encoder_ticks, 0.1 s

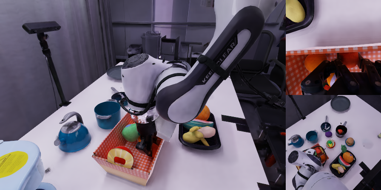R joints 12 44 -2 -102 -8 139 28, 603 96 29, -11 -13 -98, 18 97 -15, 40. Camera 505 507 494, 26 -83 -50, -95 -30 -1
2189,2546,2026,886,1961,3625,2366,40

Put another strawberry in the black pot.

2198,2533,2033,893,1958,3601,2379,0
